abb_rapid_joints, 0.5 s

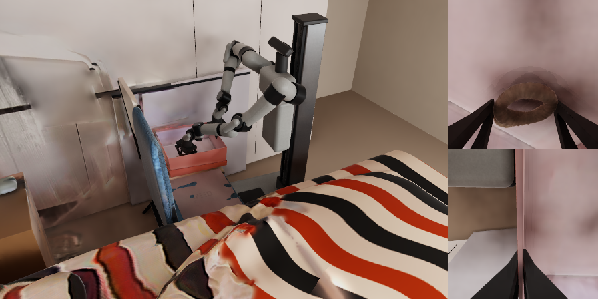R joints -34 85 -81 -134 -14 40 -35, 225 -258 93, 1 0 -100, 100 2 1, 3. L joints -28 -21 -63 -44 -67 0 -58, 430 -215 34, 14 -16 -98, -50 84 -21, 66. Camera 832 1563 1320, -28 -78 -56, -94 34 0
T_ROB_R: MoveAbsJ [-34.5,85.3,-80.8,-133.8,-14.1,40.3,-35.2], vmax, fine, tool0;
T_ROB_R: g_MoveTo 3.1;
T_ROB_L: MoveAbsJ [-28.4,-21.2,-63.0,-44.2,-66.8,-0.3,-58.5], vmax, fine, tool0;
T_ROB_L: g_MoveTo 65.6;

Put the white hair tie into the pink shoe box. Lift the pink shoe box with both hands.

T_ROB_R: MoveAbsJ [-35.0,85.4,-81.0,-133.5,-14.0,39.9,-35.1], vmax, fine, tool0;
T_ROB_R: g_MoveTo 0.0;
T_ROB_L: MoveAbsJ [-28.7,-20.7,-63.0,-45.0,-66.4,-0.2,-59.0], vmax, fine, tool0;
T_ROB_L: g_MoveTo 79.7;
